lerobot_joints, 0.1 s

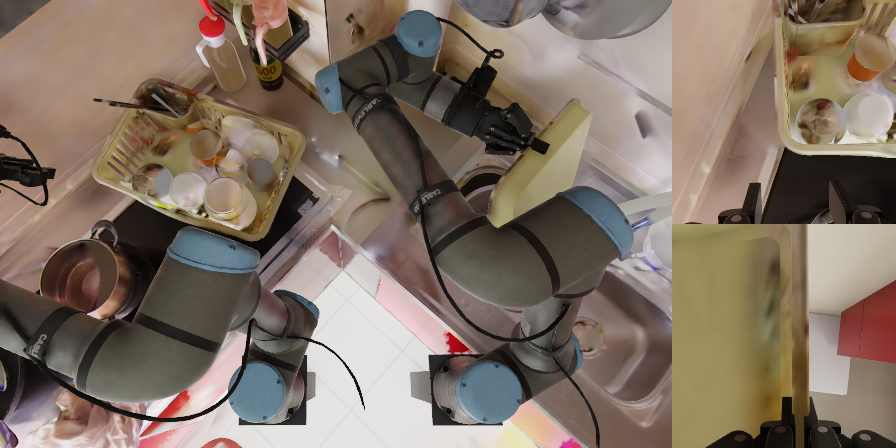R joints -62 -114 -70 -176 61 82, 418 -304 439, -52 -85 0, 11 -7 99, 8. L joints -21 -98 -79 -92 66 90, 425 658 375, 39 -16 -91, -38 -93 0, 49. Camera 32 32 1218, 30 4 -95, 0 -100 -4
{"right_j1.pos": -61.7, "right_j2.pos": -113.7, "right_j3.pos": -69.7, "right_j4.pos": -175.6, "right_j5.pos": 61.2, "right_j6.pos": 82.1, "right_grip.pos": 9, "left_j1.pos": -21.4, "left_j2.pos": -98.1, "left_j3.pos": -79.1, "left_j4.pos": -92.3, "left_j5.pos": 66.5, "left_j6.pos": 90.5, "left_grip.pos": 55}

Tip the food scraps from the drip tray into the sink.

{"right_j1.pos": -61.8, "right_j2.pos": -113.5, "right_j3.pos": -68.5, "right_j4.pos": -174.3, "right_j5.pos": 61.5, "right_j6.pos": 81.7, "right_grip.pos": 0, "left_j1.pos": -21.4, "left_j2.pos": -98.1, "left_j3.pos": -79.1, "left_j4.pos": -92.3, "left_j5.pos": 66.5, "left_j6.pos": 90.5, "left_grip.pos": 55}
